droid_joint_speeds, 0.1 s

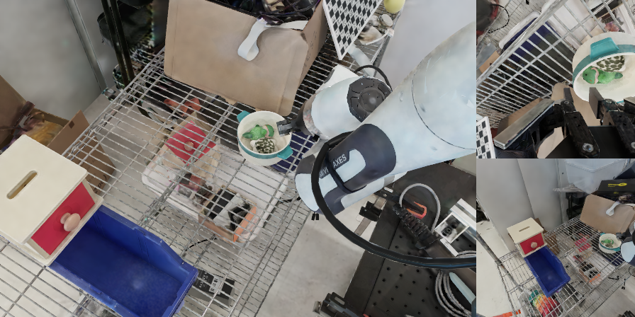R joints 24 38 -25 -133 34 194 12, 590 -141 104, 42 -34 -84, 64 77 0, 28. Camera 393 402 847, 29 -45 -84, -84 -54 0

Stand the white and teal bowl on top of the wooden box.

[0.00, 0.01, -0.01, 0.01, 0.00, -0.01, 0.00, 0.68]
